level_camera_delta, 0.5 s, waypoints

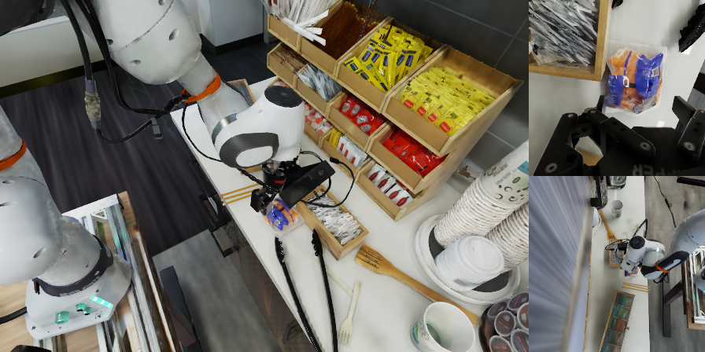R 31 655 431, 0 100 -1, -76 0 -65, 88. Camera 708, 0 78 63, 100 0 0

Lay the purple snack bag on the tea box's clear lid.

R501548501501499501500
